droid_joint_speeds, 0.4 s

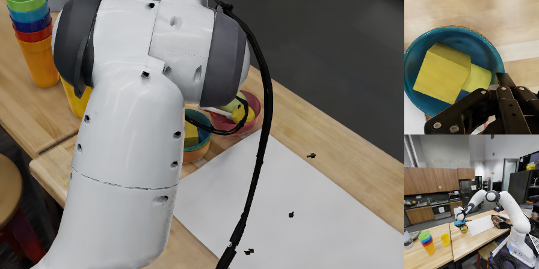R joints 20 36 15 -101 -14 136 62, 554 363 72, 0 0 -100, 35 94 0, 3. Camera -161 -266 965, 56 42 -71, 60 -80 0

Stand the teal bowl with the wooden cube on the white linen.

[-0.01, -0.05, 0.01, -0.03, 0.01, -0.02, -0.01, 1.00]
